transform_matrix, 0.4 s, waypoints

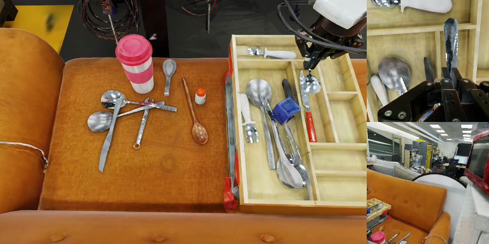R 465 325 220, -4 3 -100, 26 96 2, 7. Camera 776 -18 634, -45 7 -89, 17 99 0
matrix: -0.965 0.262 -0.035 0.465 0.260 0.965 0.035 0.325 0.043 0.024 -0.999 0.220; gripper: 0.007

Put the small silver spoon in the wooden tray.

matrix: -0.976 0.215 -0.045 0.439 0.214 0.976 0.028 0.415 0.050 0.017 -0.999 0.220; gripper: 0.000
